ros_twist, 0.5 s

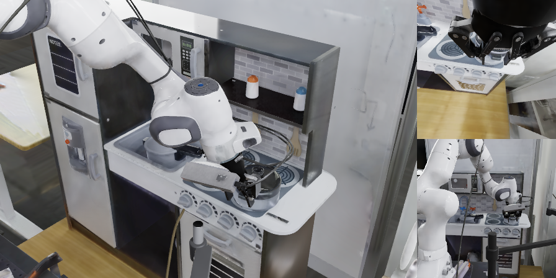R 567 -392 47, 28 -12 -95, 4 -99 14, 57. Camera -218 -887 778, 68 52 -52, 60 -80 0

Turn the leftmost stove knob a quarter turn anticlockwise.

twist: {linear: {x: -0.001, y: 0.001, z: 0.005}, angular: {x: 0.00, y: 0.00, z: 0.00}}
gripper: {position: 0.056}
